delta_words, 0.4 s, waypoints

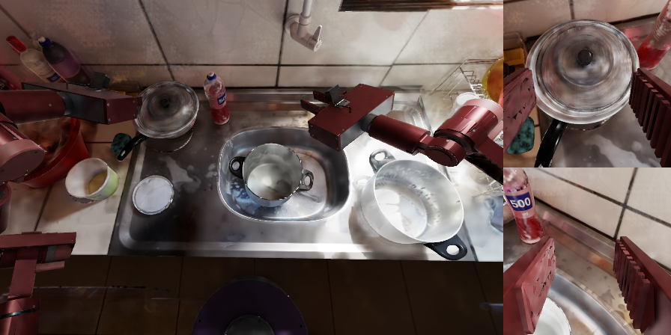R 147 464 364, -53 47 71, 79 -3 61, 34. L -303 437 349, 15 74 65, 97 1 -23, 54. Base. Camera 696, -1 93 37, 100 1 0

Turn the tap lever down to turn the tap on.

R right 52 up 86 away 85 tipaway 10 cw 4 tipleft 9 open 1 L right 0 B500500500
